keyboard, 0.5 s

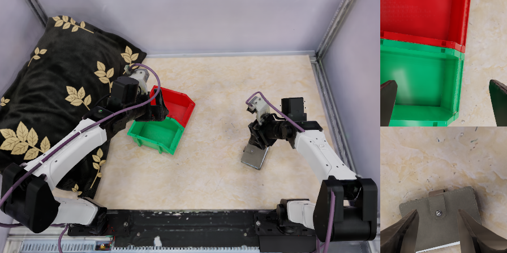R 187 845 433, -57 70 42, 66 9 75, 37. L -152 763 499, 35 63 70, 93 -27 -23, 84. Camera 953, -4 87 49, 100 4 0

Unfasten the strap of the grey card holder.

R> d14 f14 s8 q5 l3 x1
